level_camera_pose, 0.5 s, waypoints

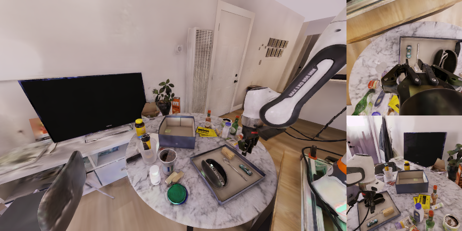R 394 457 438, 6 99 -12, -91 1 -41, 39. Camera 582, -1 45 89, 100 2 0
R599614359506599488409501459039

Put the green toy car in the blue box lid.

R601602356505599488408500461038
